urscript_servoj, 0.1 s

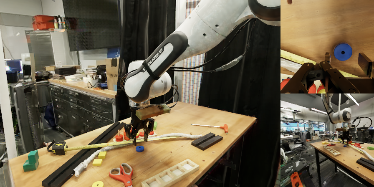R joints 4 19 -2 -114 1 135 12, 610 23 41, 1 0 -100, 18 98 0, 50. Camera 122 471 407, 71 -67 -22, -69 -72 -3
servoj([0.0698, 0.3385, -0.0333, -1.9947, 0.0148, 2.3539, 0.2164])
rq_move(99)

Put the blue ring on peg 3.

servoj([0.0703, 0.3454, -0.0332, -1.9903, 0.0240, 2.3563, 0.2175])
